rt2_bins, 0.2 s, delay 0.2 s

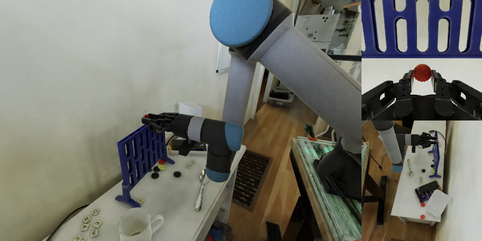R 614 74 277, 100 -7 -2, 7 100 -1, 30. Camera 323 548 525, 32 -85 -42, -93 -36 1

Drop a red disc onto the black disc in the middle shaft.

0 129 128 128 128 128 128 255
